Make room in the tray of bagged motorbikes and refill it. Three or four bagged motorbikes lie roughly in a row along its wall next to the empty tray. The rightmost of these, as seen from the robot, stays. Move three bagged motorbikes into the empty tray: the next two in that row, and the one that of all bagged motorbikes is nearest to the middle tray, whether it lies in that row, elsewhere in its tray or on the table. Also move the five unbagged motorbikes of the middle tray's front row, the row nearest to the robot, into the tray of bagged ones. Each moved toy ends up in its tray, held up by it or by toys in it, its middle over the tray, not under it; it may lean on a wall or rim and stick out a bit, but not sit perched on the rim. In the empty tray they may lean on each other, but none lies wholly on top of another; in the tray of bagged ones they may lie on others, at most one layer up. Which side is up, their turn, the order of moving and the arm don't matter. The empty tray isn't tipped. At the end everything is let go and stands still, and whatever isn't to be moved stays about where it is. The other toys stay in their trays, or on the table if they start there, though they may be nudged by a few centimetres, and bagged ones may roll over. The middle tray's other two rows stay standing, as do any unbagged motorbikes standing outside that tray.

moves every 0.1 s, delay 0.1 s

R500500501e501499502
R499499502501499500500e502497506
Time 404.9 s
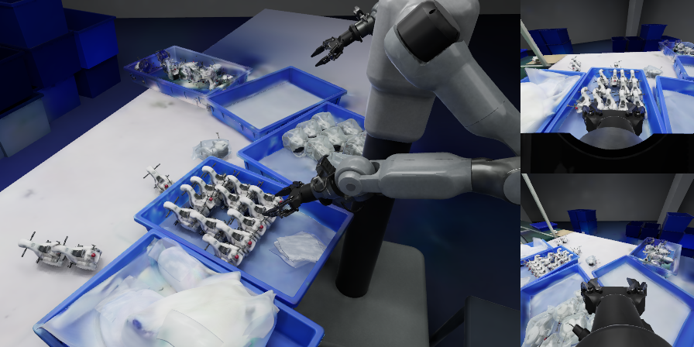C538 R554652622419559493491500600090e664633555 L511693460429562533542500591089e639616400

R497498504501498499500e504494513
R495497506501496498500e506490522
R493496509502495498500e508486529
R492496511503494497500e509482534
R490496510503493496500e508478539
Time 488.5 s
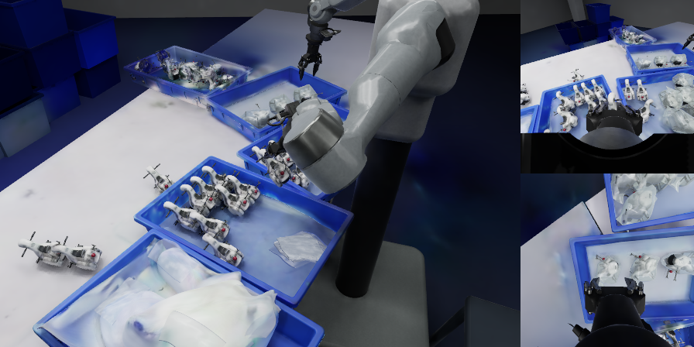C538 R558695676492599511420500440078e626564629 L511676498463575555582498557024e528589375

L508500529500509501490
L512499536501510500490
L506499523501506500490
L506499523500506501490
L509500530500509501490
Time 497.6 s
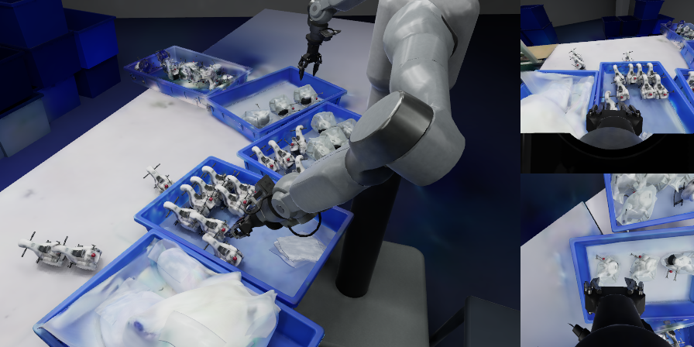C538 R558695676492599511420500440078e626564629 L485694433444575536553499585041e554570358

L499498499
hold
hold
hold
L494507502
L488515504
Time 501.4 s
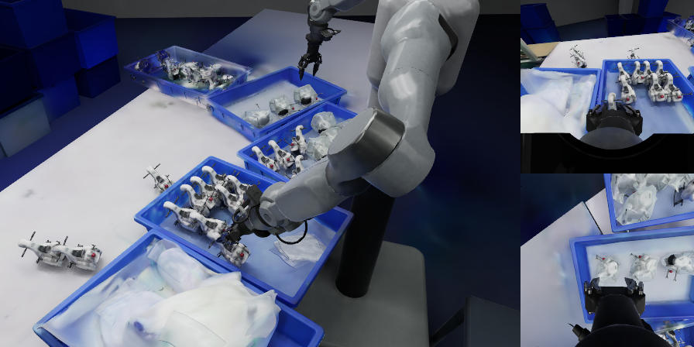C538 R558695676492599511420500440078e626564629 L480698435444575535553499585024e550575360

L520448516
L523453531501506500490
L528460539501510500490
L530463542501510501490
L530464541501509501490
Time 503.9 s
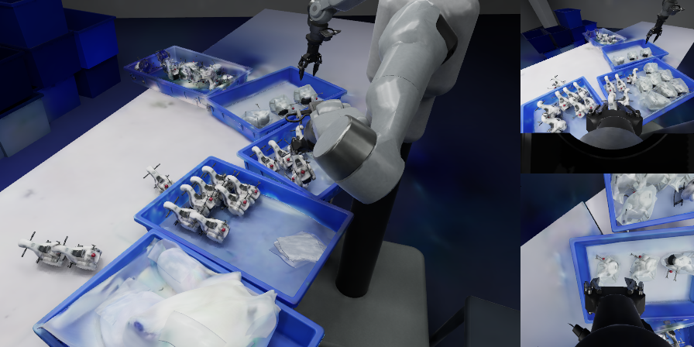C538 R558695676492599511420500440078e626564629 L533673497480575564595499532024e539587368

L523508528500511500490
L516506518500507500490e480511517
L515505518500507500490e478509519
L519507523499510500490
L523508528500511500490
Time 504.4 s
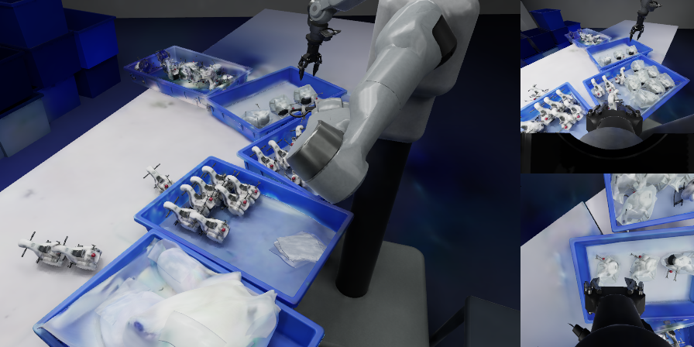C538 R558695676492599511420500440078e626564629 L543677509491575566599499516024e529595378

L515506518500507500490
L516506517500508500490e480506523
L521508523500510500490e473506532
L522508527500511500490
L514506517500507500490
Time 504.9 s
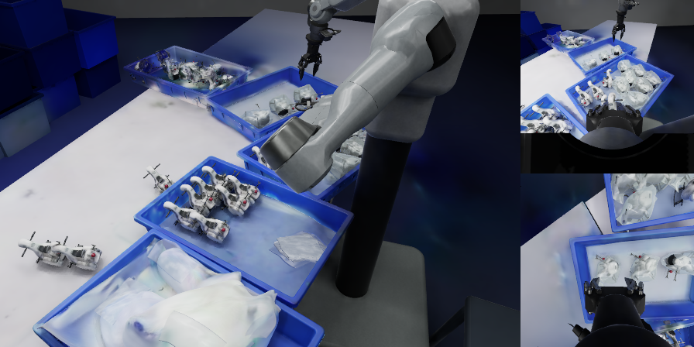C538 R558695676492599511420500440078e626564629 L553681521502574567600498499024e518601392

L513506515500511500490
L517509519500517500490e471490537
L513518520500510501490e474497541
L511527515499503502490
L515531513
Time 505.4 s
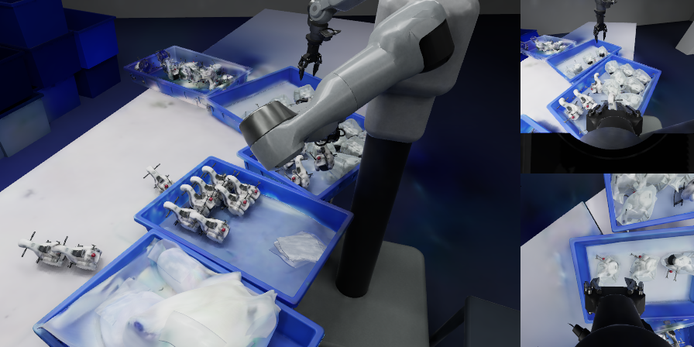C538 R558695676492599511420500440078e626564629 L560688530512574566599499483024e510603407

L510532509
L503531502e496505517
L501528498e495500514
L499522499
L499515499
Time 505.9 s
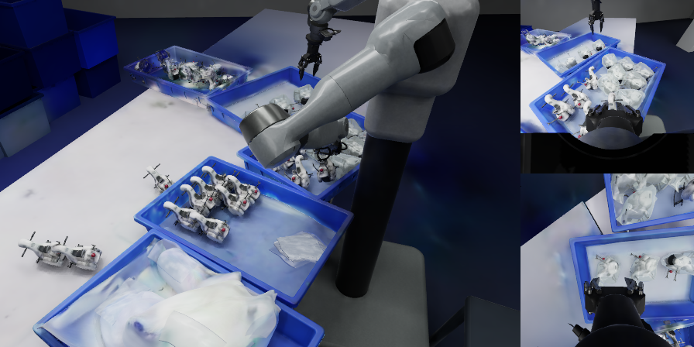C538 R558695676492599511420500440078e626564629 L562701532512575566599499483024e510608416

L502512499
L503510500
L502510499
L502508500
L502508500e498500506
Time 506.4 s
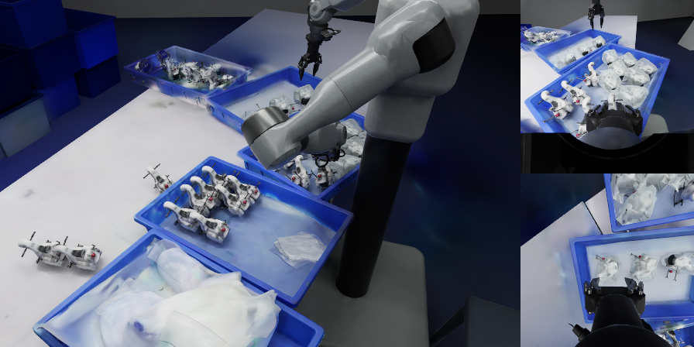C538 R558695676492599511420500440078e626564629 L561707532511575565599499484024e510610417

L503507500e498500506
L501507499
L500505500
L501502500
hold
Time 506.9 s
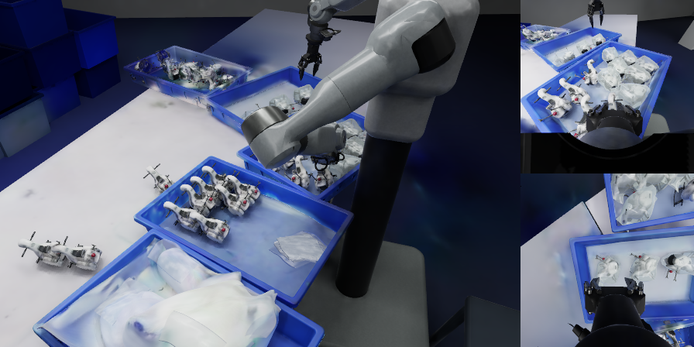C538 R558695676492599511420500440078e626564629 L562709532512575566599499484024e510611419

L502500499
L502500499
L502500499
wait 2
L501500500500501499519
L501500500500500499519
L496491494500499501516
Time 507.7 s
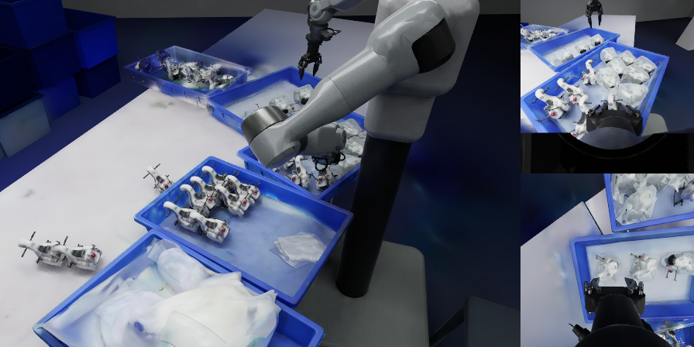C538 R558695676492599511420500440078e626564629 L562709532513574565598498482037e510609417

L496481487500500500505
L496470476
L495464470
L494464463
L493467458
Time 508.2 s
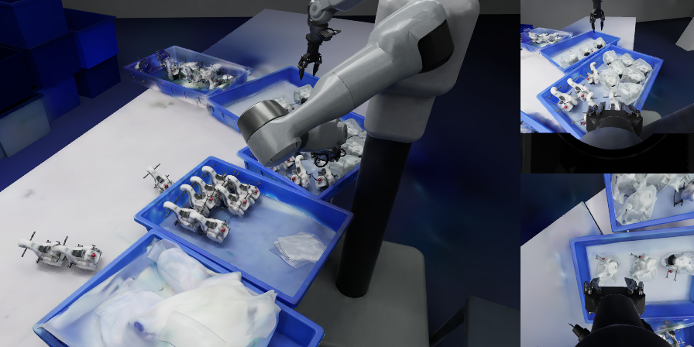C538 R558695676492599511420500440078e626564629 L559695519512575565598499483041e511598403

L491469455
L491469456
L492472462
L493476467
L496486482
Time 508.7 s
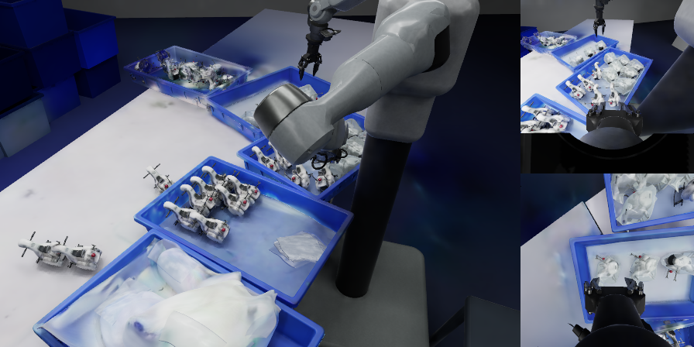C538 R558695676492599511420500440078e626564629 L554682497513575565598498482041e518580381

L498495496
L501498501
hold
hold
hold
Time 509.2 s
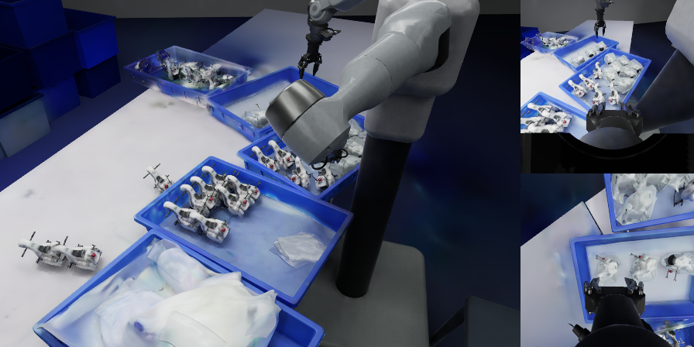C538 R558695676492599511420500440078e626564629 L554680496513575565598498483041e522576377

hold
hold
hold
hold
hold
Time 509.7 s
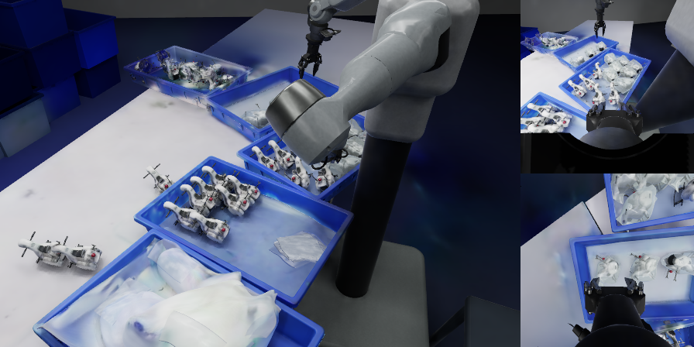C538 R558695676492599511420500440078e626564629 L554680496513575565598498483041e522576377

hold
hold
hold
hold
hold
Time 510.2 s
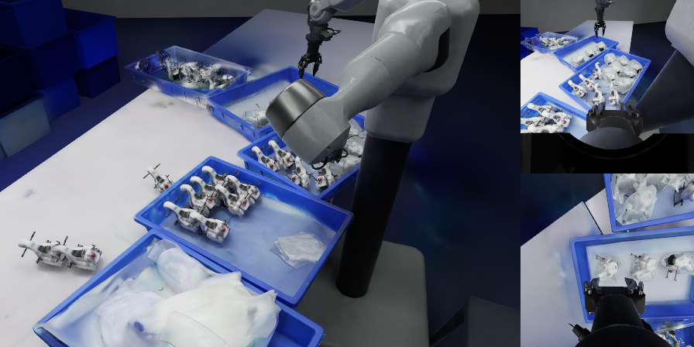C538 R558695676492599511420500440078e626564629 L554680496513575565598498483041e522576377

done
